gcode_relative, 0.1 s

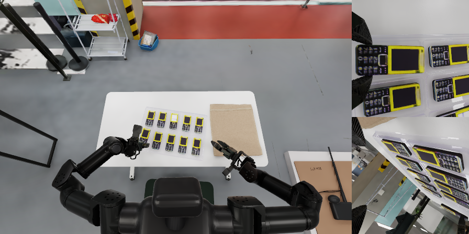R 423 -217 136, 69 68 -25, -26 56 79, 95. L 411 249 50, 38 -6 -92, -21 -98 -2, 55. Camera 66 -10 1243, 42 3 -91, 3 -100 -2

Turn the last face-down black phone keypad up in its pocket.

T1 G91 G1 X0.5 Y0.7 Z0.5 A-0.1 B-0.1 C0.1 S94.6
T2 G91 G1 X0.5 Y1.5 Z-5.7 A0.0 B0.4 C1.2 S44.6
